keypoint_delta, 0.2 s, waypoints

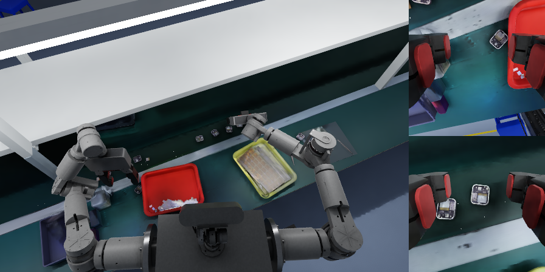R 191 1234 898, -7 81 58, 99 -1 13, 106. L -435 1171 472, 0 100 -3, 100 0 2, 106. Camera 1293, -2 85 53, 100 2 0

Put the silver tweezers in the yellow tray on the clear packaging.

R500486501505501500496501498 L501499502
